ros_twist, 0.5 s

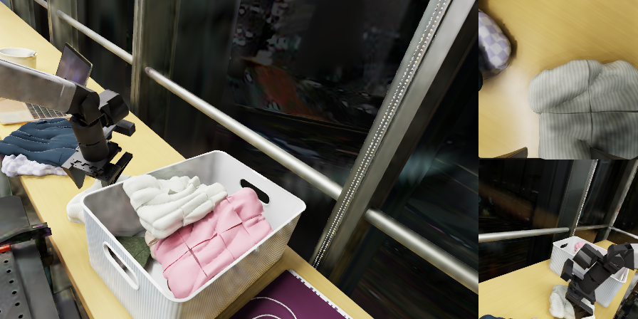R 462 235 53, 25 21 -94, 62 -79 -1, 74. Camera 310 -412 551, 59 64 -48, 79 -57 21

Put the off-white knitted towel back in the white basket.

twist: {linear: {x: 0.000, y: -0.002, z: -0.034}, angular: {x: 0.00, y: 0.01, z: 0.01}}
gripper: {position: 0.074}
